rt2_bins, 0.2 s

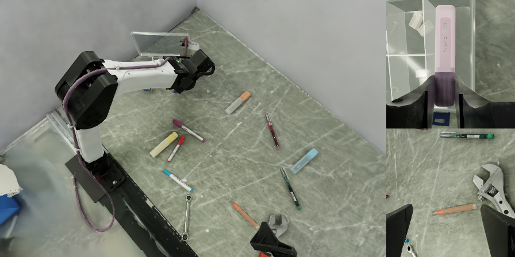R 239 -220 142, 86 17 -48, -12 -86 -50, 89. L 425 349 39, 39 58 -72, 67 -71 -22, 23. Camera 162 4 748, 21 22 -95, 72 -69 0

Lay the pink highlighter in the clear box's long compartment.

0 128 128 128 128 128 128 0 128 128 128 128 128 128 220
